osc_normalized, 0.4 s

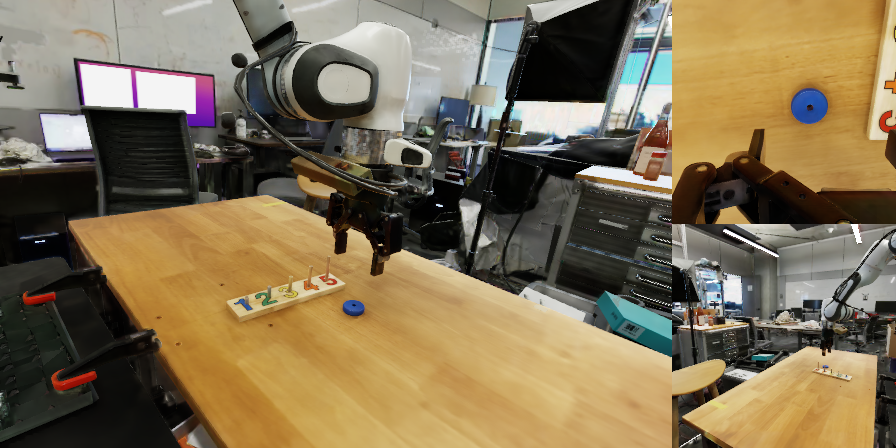R 531 -161 90, 0 1 -100, 8 100 1, 83. Camera 124 -517 336, 66 68 -32, 73 -68 8

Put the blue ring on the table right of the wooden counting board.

[-0.003, -0.002, 0.002, 0.000, 0.000, 0.000, -1.00]
